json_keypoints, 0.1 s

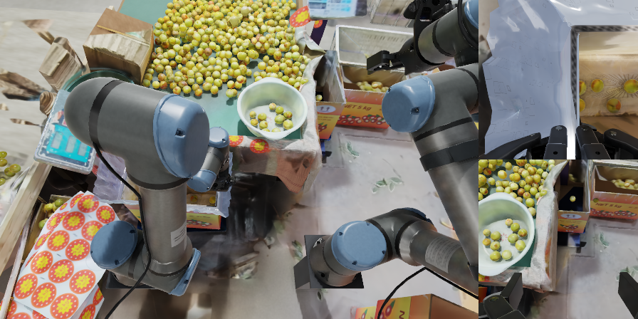R 374 -368 835, 52 1 -86, 0 -100 0, 88. L 275 67 322, -12 1 -99, 6 100 1, 6. Camera -172 15 1333, 50 -2 -87, 0 -100 2
{"right": {"points": [312.1, -368.4, 937.5, 373.6, -314.0, 834.9, 374.1, -421.6, 834.5]}, "left": {"points": [289.7, 65.5, 441.0, 275.7, 79.9, 322.0, 274.3, 54.3, 321.8]}}

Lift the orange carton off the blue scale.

{"left": {"points": [289.2, 60.3, 457.9, 275.7, 76.9, 339.4, 274.5, 57.0, 338.4]}}
